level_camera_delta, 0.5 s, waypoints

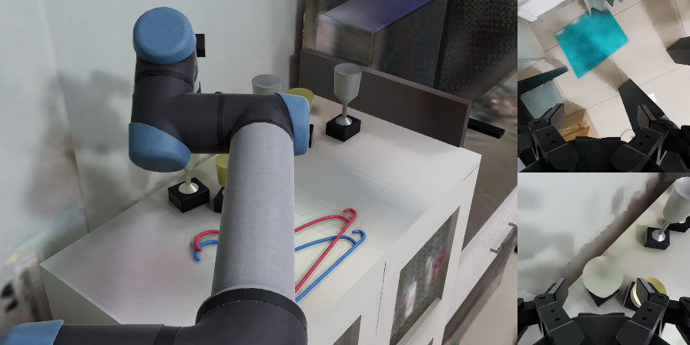R -126 546 936, -3 80 60, 100 0 5, 78. L -515 715 -47, 1 100 1, 91 -1 41, 85. Camera 724, 0 57 82, 100 0 0

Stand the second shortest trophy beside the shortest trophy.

R595480617513507502499 L500500500
